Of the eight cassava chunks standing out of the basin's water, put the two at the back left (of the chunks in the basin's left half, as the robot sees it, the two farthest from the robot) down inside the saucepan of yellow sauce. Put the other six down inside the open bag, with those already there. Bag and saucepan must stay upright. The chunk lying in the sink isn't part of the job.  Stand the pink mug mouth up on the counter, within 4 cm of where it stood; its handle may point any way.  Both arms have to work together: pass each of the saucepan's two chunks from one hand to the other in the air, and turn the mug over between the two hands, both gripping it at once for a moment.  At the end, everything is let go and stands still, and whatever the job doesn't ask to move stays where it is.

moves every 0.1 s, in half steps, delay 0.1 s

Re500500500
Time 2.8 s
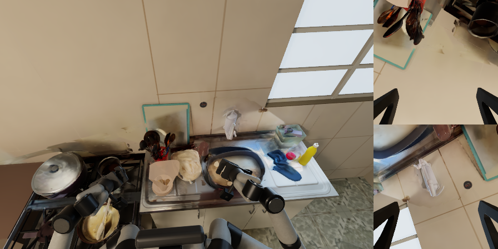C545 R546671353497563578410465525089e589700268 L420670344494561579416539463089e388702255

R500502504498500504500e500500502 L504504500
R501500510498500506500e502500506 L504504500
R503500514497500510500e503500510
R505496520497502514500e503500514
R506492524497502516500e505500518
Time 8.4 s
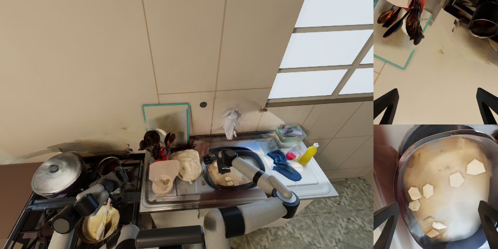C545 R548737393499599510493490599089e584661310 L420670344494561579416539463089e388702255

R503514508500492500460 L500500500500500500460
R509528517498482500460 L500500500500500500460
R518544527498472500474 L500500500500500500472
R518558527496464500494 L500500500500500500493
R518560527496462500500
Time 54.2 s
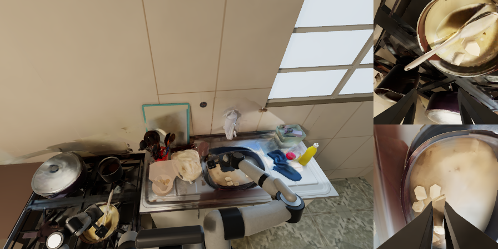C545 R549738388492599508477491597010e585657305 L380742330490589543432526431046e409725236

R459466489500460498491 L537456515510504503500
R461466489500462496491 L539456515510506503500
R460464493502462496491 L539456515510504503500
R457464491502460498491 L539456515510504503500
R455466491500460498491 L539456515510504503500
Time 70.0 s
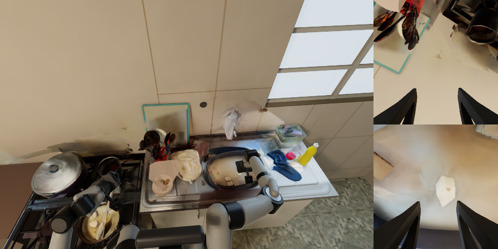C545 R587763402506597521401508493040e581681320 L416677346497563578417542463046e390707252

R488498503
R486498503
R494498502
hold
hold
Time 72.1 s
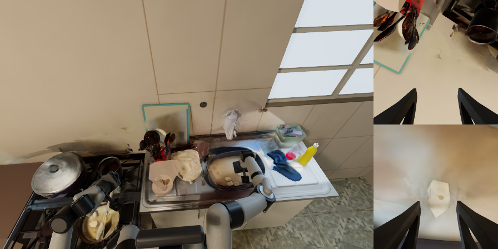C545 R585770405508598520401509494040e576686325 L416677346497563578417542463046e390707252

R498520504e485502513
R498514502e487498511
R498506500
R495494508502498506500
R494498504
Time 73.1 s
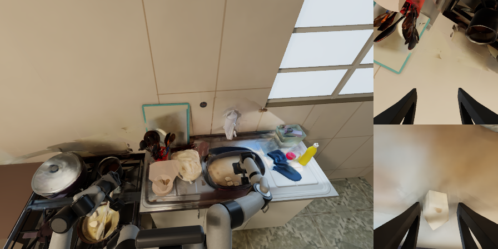C545 R585774405505598520400507493040e574686326 L416677346497563578417542463046e390707252

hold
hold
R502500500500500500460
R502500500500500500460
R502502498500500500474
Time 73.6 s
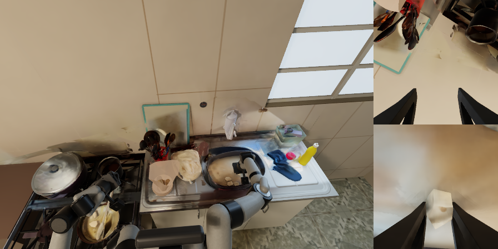C545 R585773405505598520400506493025e574686326 L416677346497563578417542463046e390707252

R502500500500500500477
R500502500500500500477
R500502498500500500477
R500472498
R498442500
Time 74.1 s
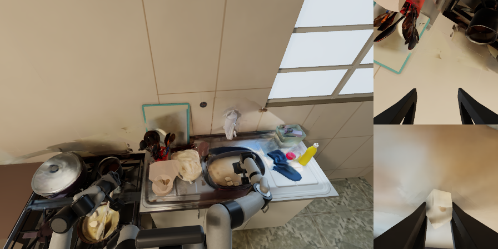C545 R584773405504598520400505493024e574685326 L416677346497563578417542463046e390707252

R477416490498500498490
R457406483496498498490
R428416475494494502490
R420428473494492502490
R414436468492492501490
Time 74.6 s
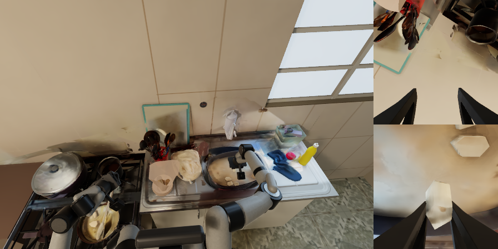C545 R568752402498598518401499490024e578673322 L416677346497563578417542463046e390707252

R416434468492492501490
R414432470494492502490
R412430472496492502490
R412432472496492502490
R410430474496492502490
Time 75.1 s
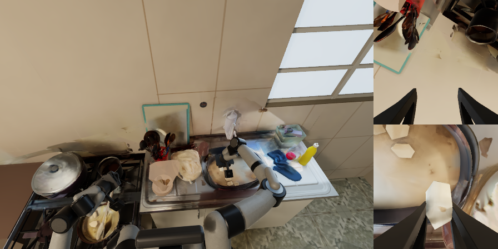C545 R547738395491599512401493484024e577663320 L416677346497563578417542463046e390707252

R405430476496490502490
R399430477496490504490
R401432475496490504490
R403434475496490502490
R405436476496492502490
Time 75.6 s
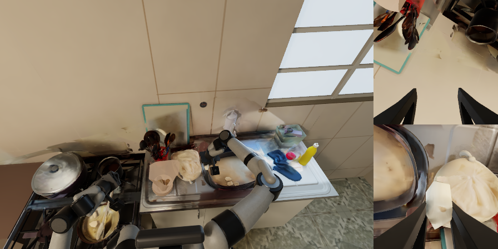C545 R520720387484599504404485477024e570651322 L416677346497563578417542463046e390707252

R403436475496492502490
R419450478498492500490
R431462483498494500490
R441470484496496500490
R463482489
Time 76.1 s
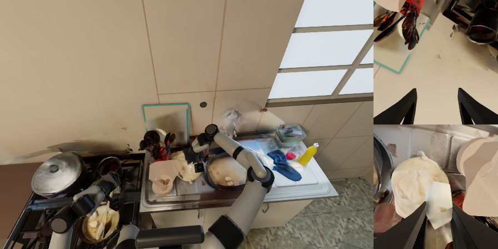C545 R500709382479598500406480473024e562644324 L416677346497563578417542463046e390707252

R458484493
R446486492500498496490
R433482489
R450488493
R456504495
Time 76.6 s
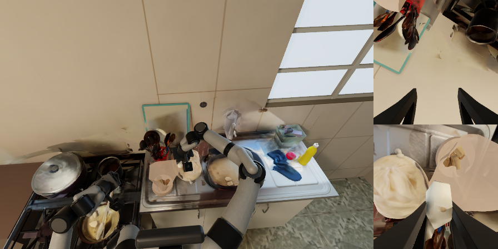C545 R486703380477597499407478471024e555641326 L416677346497563578417542463046e390707252

R448516498
R432518493498498496490
R453512491
R472534494
R482558499
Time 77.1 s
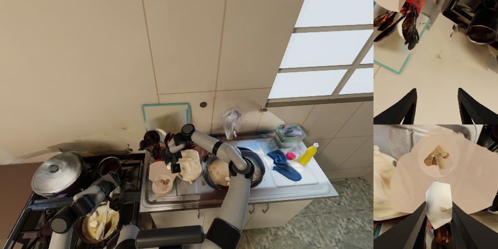C545 R472705379477597499407478471024e547643331 L416677346497563578417542463046e390707252

R474576494
R475556484496498502490e499536522
R477554488e501538520
R480564495
R480576493
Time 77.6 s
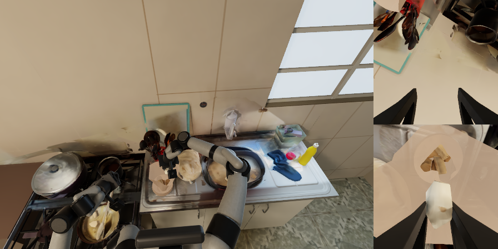C545 R468719379479598500406480472024e547650335 L416677346497563578417542463046e390707252

R481554487
R481556487498496502490
R480560493
R479564487
R483554487496500502490
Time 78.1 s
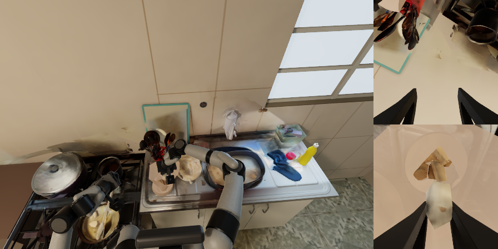C545 R464733379478598500407479471024e545658338 L416677346497563578417542463046e390707252

R490532493
R494528498
R494528496
R492530493
R494524494
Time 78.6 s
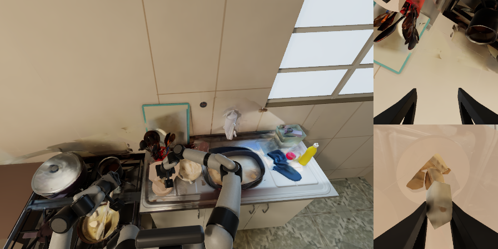C545 R462740378477597499407478471024e543662340 L416677346497563578417542463046e390707252

R494520496
R494520496
R496522494
R496520494
R496516496
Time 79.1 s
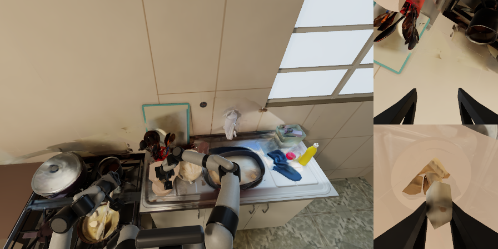C545 R460744377477597499407478471024e542665341 L416677346497563578417542463046e390707252

R498510498
R500508496
R500506498
R500506496
R500506496
R500506496
R500504496
hold
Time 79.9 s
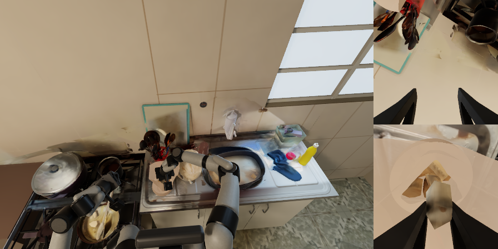C545 R460746377477597499407478472024e542666341 L416677346497563578417542463046e390707252

hold
hold
R500500500500500502514
R498500500500500502510
R500500500500500500509
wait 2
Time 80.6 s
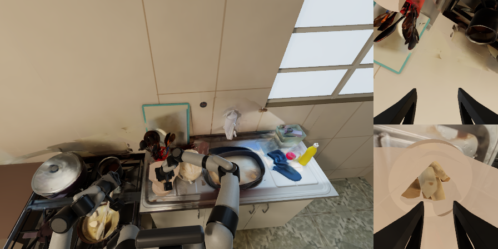C545 R460746377476597498407477472032e542666341 L416677346497563578417542463046e390707252

hold
R510472503
R520446503498498496500
R532410506498498494500
R537388515502500494500
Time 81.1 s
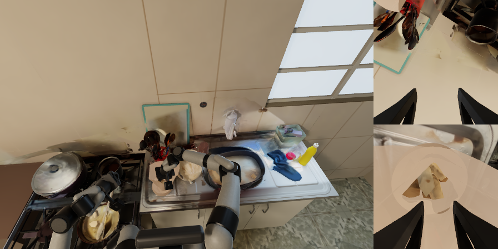C545 R461741376476597496407476471032e543662340 L416677346497563578417542463046e390707252

R541378517504500494500
R541382513503500492500
R557396512503508492500
R575406515503516492500
R591446514503522492500
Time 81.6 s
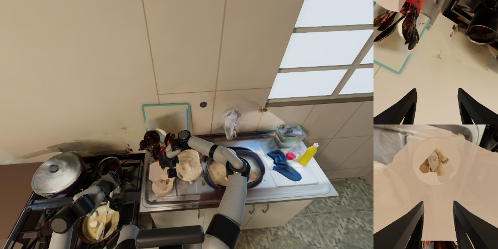C545 R470713378478598497406478475032e547647333 L416677346497563578417542463046e390707252

R590482508501524492500
R586504502499526492500
R554502502500516494500
R550502505500514496500e531500480
R558512506500518496500e533504480
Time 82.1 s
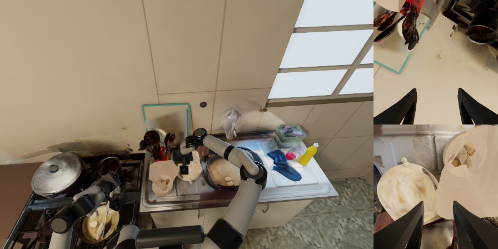C545 R488710380482598501402482492032e558641324 L416677346497563578417542463046e390707252

R580520509499522492500
R562520506499516492500
R554528506498512494500
R556536506498512494500
R570548509498514494500
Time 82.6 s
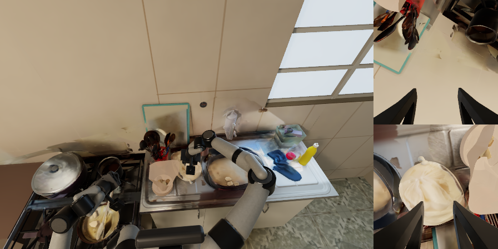C545 R501713382486599503401486504032e563642320 L416677346497563578417542463046e390707252

R548532507498510498500
R540528509500508500500
R547536511500510498500
R563548512498514498500
R547536509498510498500
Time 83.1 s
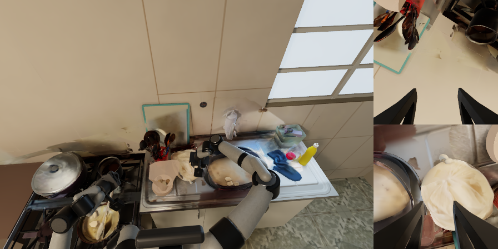C545 R513723384489599503401489512032e567644319 L416677346497563578417542463046e390707252

R545532511498510498500
R547536513500510498500
R559548512498512498500
R546536507498510500500
R546534507498510498500
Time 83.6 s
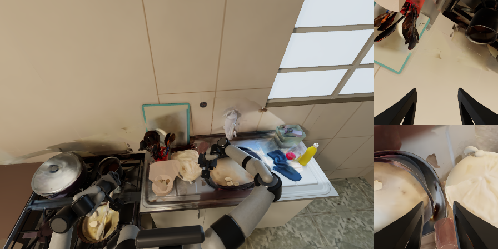C545 R525732386492600503402492521032e569648319 L416677346497563578417542463046e390707252

R549538511498510498500
R561548512498512498500
R544536505498508498500
R542532507498508500500
R547538511498510500500
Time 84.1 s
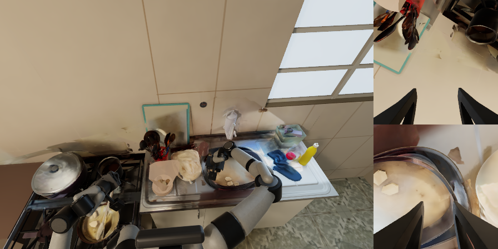C545 R538741389495600502404494529032e571653319 L416677346497563578417542463046e390707252

R561548510498512498500
R536534502498506500500
R536528506498506500500
R545534513498508500500
R555544510498510498500e507536509
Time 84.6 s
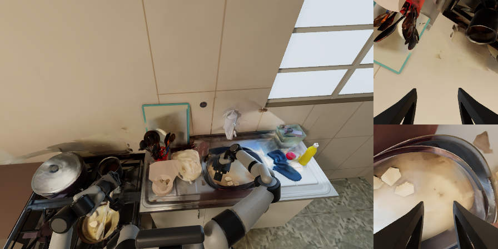C545 R549750391497600502407496537032e572657321 L416677346497563578417542463046e390707252

R534536500496506500500e508530507
R526530500496504500500
R534526504498504498500
R526522506500504500500
R516518503498502502500
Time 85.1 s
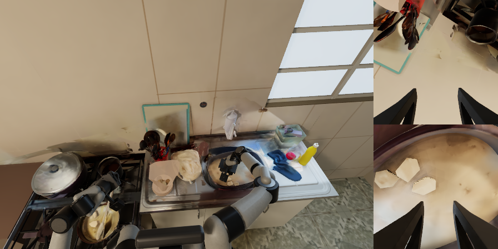C545 R560758393499600501410499543032e573663323 L416677346497563578417542463046e390707252

R512514503498502500500
R510512503
R508512503
R508510503500502502500
R506508502
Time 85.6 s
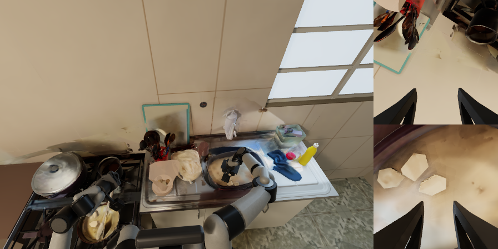C545 R563761393500600500410500544032e573665324 L416677346497563578417542463046e390707252

R506508502500502502500
R504506502
hold
hold
R496498502
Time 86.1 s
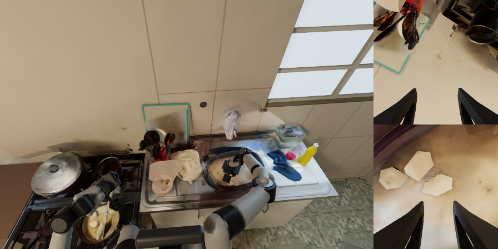C545 R565763393500600500411500546032e573667324 L416677346497563578417542463046e390707252

R496500502
hold
hold
hold
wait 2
R502516496500500500523
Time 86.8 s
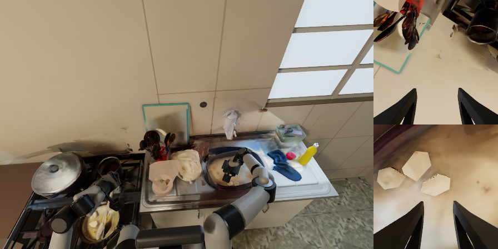C545 R564763394499600500411500545032e572667325 L416677346497563578417542463046e390707252

R504528494500500498523
R507534492498500498514
R504522498
R502518500
R500514502
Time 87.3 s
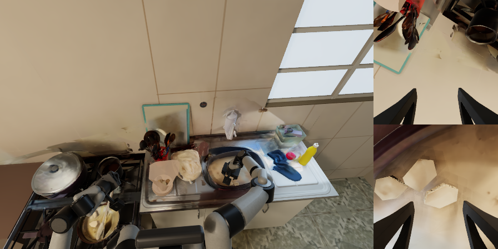C545 R565768392500600499411500545055e572670325 L416677346497563578417542463046e390707252

R500516502
R502516502
R502514504
R500514504
R500514504
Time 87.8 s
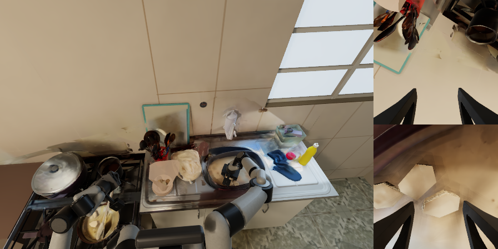C545 R565771392500600498410500544055e572672326 L416677346497563578417542463046e390707252

R502508504
R502502504
R502498504
R502500504
R502500504
R502498504
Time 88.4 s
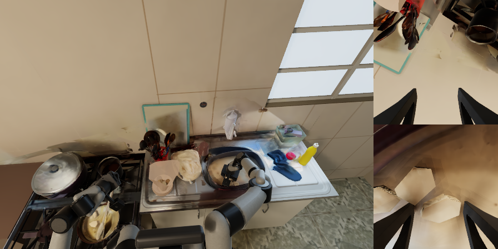C545 R565773392500600499410500544055e571673327 L416677346497563578417542463046e390707252

hold
hold
hold
R502500500500502500460
R500500500500500500460
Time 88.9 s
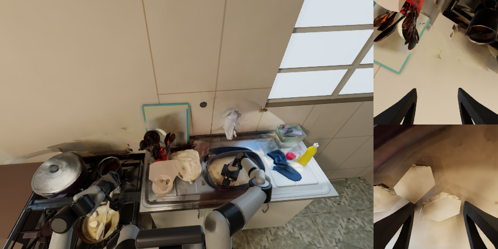C545 R565773393500600499411500545042e571673327 L416677346497563578417542463046e390707252

R500500500500500500460
R500500498500500500463
R500500498500500500463
R498500500500500500463
R498472500
R500444500
